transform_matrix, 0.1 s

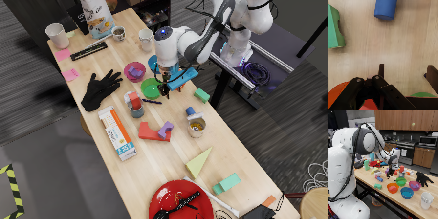R 529 17 82, 1 21 -98, 99 -13 -2, 64. Camera 922 392 962, -30 -34 -89, -74 67 -1
matrix: 0.132 0.991 0.006 0.529 0.970 -0.131 0.207 0.017 0.206 -0.021 -0.978 0.082; gripper: 0.064

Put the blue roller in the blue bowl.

matrix: 0.234 0.971 0.052 0.515 0.942 -0.240 0.235 0.062 0.241 -0.006 -0.971 0.085
